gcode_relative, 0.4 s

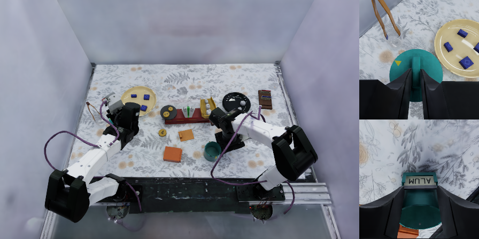R 197 -159 53, 4 -20 -98, -96 -28 2, 49. L 304 314 171, 73 57 -39, 62 -79 0, 12. Camera -174 26 968, 50 1 -87, -1 -100 -2

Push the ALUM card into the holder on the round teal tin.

T1 G91 G1 X-3.5 Y-2.6 Z2.1 A-0.7 B0.7 C-0.1 S61.7
T2 G91 G1 X0.0 Y0.0 Z0.0 A0.0 B0.0 C0.0 S0.0
